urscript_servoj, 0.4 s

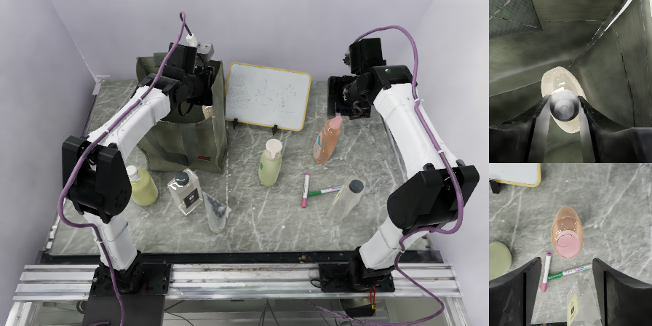R joints 8 99 100 -59 6 8, 406 -266 235, 55 -4 -83, -4 -100 2, 59. L joints -19 108 96 -26 4 -5, 486 113 214, 71 -34 -62, -34 -93 12, 31. Camera -126 34 852, 51 -4 -86, -1 -100 4
servoj([0.1349, 1.7341, 1.7531, -1.0214, 0.1082, 0.1356]) # right
rq_move(91) # right
servoj([-0.3395, 1.8856, 1.6723, -0.4538, 0.0695, -0.0872]) # left
rq_move(169) # left

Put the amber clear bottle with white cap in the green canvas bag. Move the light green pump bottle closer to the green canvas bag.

servoj([0.1239, 1.7282, 1.7454, -0.9763, 0.0896, 0.1197]) # right
rq_move(94) # right
servoj([-0.3477, 1.9304, 1.6691, -0.4551, 0.0629, -0.0769]) # left
rq_move(255) # left
